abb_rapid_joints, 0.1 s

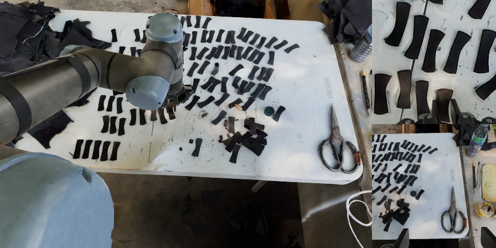R joints -71 -54 -112 -76 81 17, 380 -358 413, 49 0 -87, 0 -100 0, 88. L joints -100 -115 -103 -54 90 -26, 548 71 31, -4 0 -100, 26 -96 -1, 19. Camera 147 1 753, 43 3 -90, 6 -100 0
T_ROB_R: MoveAbsJ [-71.1,-53.8,-112.1,-76.4,81.3,16.6], vmax, fine, tool0;
T_ROB_R: g_MoveTo 87.6;
T_ROB_L: MoveAbsJ [-100.0,-115.3,-102.8,-53.9,89.7,-25.6], vmax, fine, tool0;
T_ROB_L: g_MoveTo 19.4;

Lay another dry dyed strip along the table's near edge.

T_ROB_L: MoveAbsJ [-95.3,-108.6,-112.1,-51.7,89.9,-15.5], vmax, fine, tool0;
T_ROB_L: g_MoveTo 0.2;
